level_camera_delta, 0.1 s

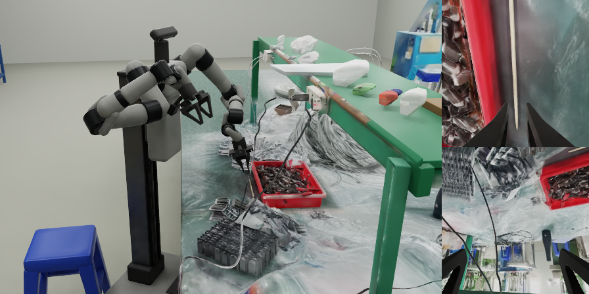R -56 467 1581, 55 81 -21, 34 2 94, 89. L 105 759 1805, 25 96 -11, -97 25 0, 17. Camera 840, 0 34 94, 100 0 0

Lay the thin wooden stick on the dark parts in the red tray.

L501501499499500499501
